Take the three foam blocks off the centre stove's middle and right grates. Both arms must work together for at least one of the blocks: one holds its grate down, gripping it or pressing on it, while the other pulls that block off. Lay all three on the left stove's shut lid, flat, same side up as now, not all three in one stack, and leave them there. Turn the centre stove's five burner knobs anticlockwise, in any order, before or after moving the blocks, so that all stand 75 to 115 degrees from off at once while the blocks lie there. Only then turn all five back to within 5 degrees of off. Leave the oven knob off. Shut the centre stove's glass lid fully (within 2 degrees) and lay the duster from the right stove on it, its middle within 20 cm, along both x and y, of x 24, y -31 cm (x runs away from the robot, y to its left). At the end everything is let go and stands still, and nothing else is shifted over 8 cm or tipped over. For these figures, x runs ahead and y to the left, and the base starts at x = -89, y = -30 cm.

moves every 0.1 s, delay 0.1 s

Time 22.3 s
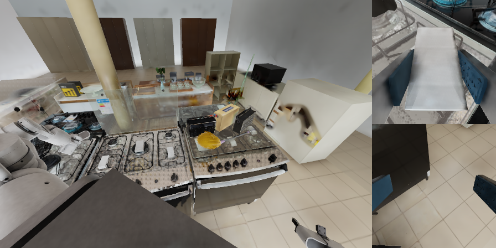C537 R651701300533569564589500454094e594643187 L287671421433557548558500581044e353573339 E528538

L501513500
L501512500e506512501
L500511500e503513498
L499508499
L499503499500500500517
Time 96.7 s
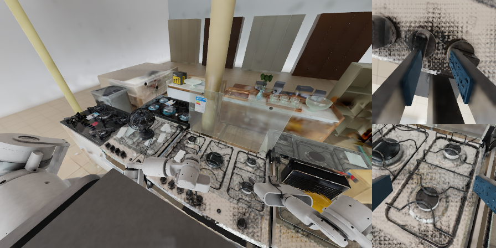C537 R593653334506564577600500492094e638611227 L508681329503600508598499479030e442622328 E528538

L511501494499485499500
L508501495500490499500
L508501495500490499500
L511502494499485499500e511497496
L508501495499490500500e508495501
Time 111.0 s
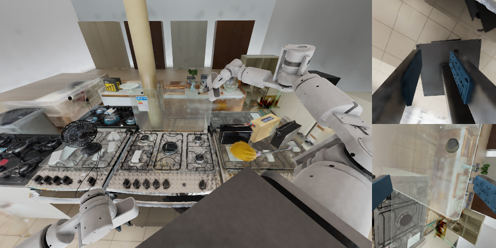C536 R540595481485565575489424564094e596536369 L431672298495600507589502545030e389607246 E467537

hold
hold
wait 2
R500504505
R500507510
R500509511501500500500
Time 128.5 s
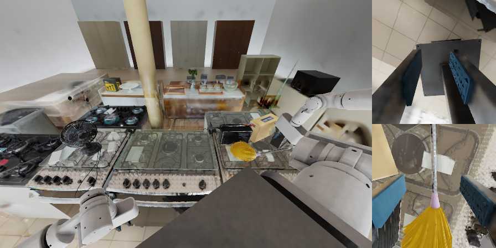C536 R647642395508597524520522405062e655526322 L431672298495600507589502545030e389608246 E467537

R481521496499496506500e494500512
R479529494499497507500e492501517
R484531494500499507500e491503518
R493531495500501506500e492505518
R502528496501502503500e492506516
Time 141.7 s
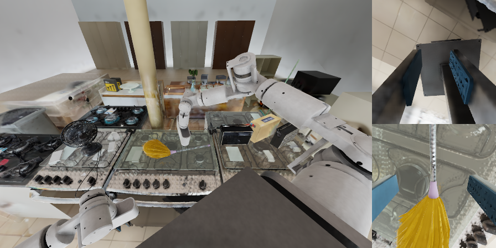C536 R493648402493596526523527407080e558539367 L431672298494600507589502545030e389607246 E467537

done
